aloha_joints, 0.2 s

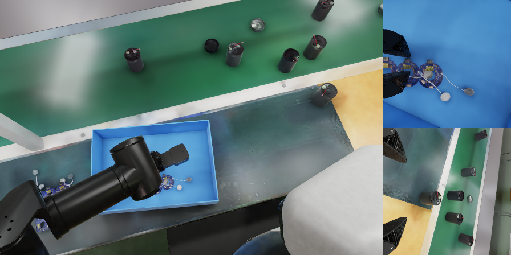R joints 32 -8 -60 -138 -1 44 77, 268 -451 218, 75 30 -59, 36 -93 -2, 92. L joints 111 122 81 -122 37 72 -22, 316 255 16, 0 0 -100, -98 -19 0, 24. Camera 139 166 966, 33 -8 -94, -25 -97 0
[1.939, 2.130, 1.408, -2.136, 0.647, 1.253, -0.383, 0.26, 0.552, -0.134, -1.039, -2.409, -0.015, 0.762, 1.350, 1.00]

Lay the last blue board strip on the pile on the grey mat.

[1.924, 2.132, 1.387, -2.132, 0.646, 1.241, -0.385, 0.04, 0.552, -0.134, -1.039, -2.409, -0.015, 0.762, 1.350, 1.00]
